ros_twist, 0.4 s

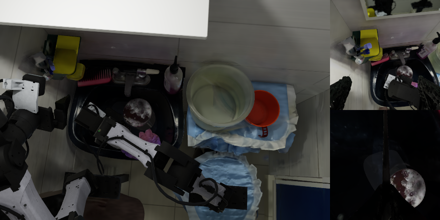R 249 195 135, 36 18 -92, 83 -51 23, 12. L 238 271 492, 75 -11 -65, -14 -99 0, 94. Camera 87 -32 1139, 21 2 -98, 8 -100 0

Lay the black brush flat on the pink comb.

right_twist: {linear: {x: 0.009, y: 0.030, z: 0.017}, angular: {x: 0.05, y: -0.29, z: 0.67}}
right_gripper: {position: 0.000}
left_twist: {linear: {x: 0.000, y: 0.000, z: 0.000}, angular: {x: 0.00, y: 0.00, z: 0.00}}
left_gripper: {position: 0.094}
